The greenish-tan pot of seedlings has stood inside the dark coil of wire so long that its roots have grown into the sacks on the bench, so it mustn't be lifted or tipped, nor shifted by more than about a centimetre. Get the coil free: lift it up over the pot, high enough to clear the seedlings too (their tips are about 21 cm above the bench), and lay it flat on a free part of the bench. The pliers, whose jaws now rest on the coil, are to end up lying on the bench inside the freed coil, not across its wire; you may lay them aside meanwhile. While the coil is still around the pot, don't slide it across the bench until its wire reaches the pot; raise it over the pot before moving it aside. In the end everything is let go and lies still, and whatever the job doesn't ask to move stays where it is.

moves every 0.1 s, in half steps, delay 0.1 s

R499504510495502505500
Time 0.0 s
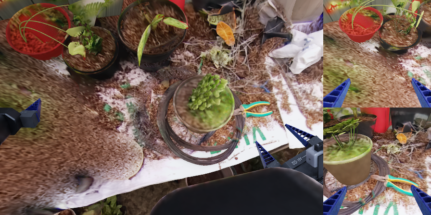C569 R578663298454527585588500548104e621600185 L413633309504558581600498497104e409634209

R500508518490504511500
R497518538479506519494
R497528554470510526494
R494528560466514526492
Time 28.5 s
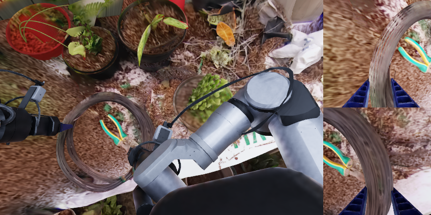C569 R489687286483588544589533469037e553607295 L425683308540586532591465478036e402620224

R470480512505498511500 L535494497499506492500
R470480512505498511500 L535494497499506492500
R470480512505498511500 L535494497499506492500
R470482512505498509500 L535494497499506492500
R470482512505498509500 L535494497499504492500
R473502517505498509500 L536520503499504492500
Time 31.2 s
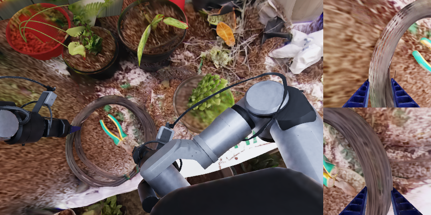C569 R490699289483588544589533469037e557614294 L427698311540586532591466478037e407626228

R470482510505498509500 L532494500499504492500
R472482512505498509500 L533494498499504492500
R472482512505498509500 L533494498499504494500
R472482510503498508500 L532494500501504494500
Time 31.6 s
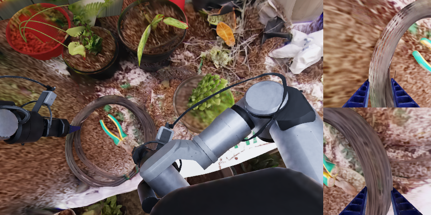C569 R490699289483588544589533469037e557614294 L427698311540586531591465478037e407626228

R481480507503498508500 L524492503501506494500
R489478505505498509500 L516492504501506492500
R493474505505498509514 L509488505499504494514
R497476504503500505512 L505484507499502496512
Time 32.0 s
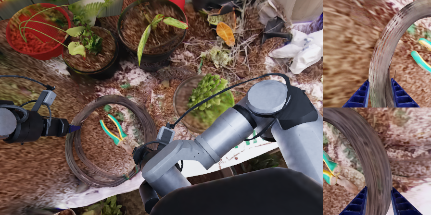C569 R490697289480587545588536470041e558613294 L427697310543585529590463477041e407625229

R498470502502500502519 L503470510502500498519
R498466500500500502513 L497464508502500500512
R498448502500500502507 L494444503504500501506
R498432502 L494430503
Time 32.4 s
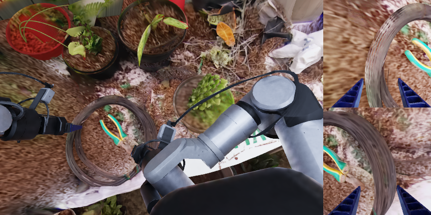C569 R490689289480587545588537469060e558609296 L427690310544585529590462477060e406623229

R496424501 L492426501
R496426501e501470508 L494428501
R496442501e499474506 L493440505
R496458501 L495454505
